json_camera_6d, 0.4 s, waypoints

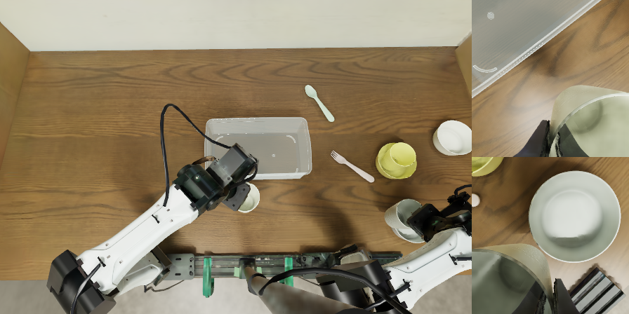R 470 168 745, 19 5 98, 67 73 -17, 7. L -1 82 760, 27 11 96, 80 52 -28, 7. Camera 922, 0 -32 -95
{"right": {"position": [0.470, 0.168, 0.745], "rotation": [0.720, -0.686, -0.099, 0.668, 0.725, -0.168], "gripper": 0.007}, "left": {"position": [-0.001, 0.082, 0.760], "rotation": [0.529, -0.847, -0.055, 0.805, 0.522, -0.284], "gripper": 0.007}}

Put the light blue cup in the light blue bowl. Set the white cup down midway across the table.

{"right": {"position": [0.538, 0.189, 0.780], "rotation": [0.838, -0.514, -0.183, 0.477, 0.853, -0.212], "gripper": 0.001}, "left": {"position": [0.019, 0.119, 0.819], "rotation": [0.564, -0.823, -0.067, 0.782, 0.558, -0.276], "gripper": 0.000}}
